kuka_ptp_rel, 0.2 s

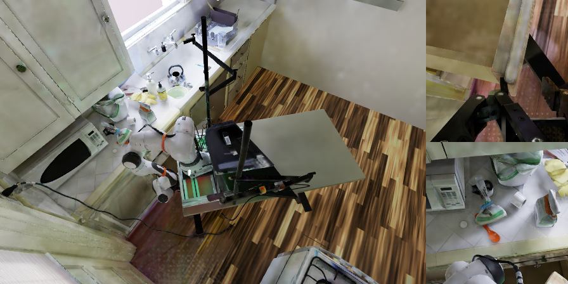R joints -14 99 9 -102 -111 132 46, 160 -63 -426, -16 -56 -81, -88 46 -14, 45. Camera -42 619 1294, -10 -52 -85, -98 19 0

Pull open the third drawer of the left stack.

PTP_REL {A1 0.12, A2 -0.01, A3 0.25, A4 -0.31, A5 0.43, A6 0.03, A7 0.85}
GRIP(44.2)
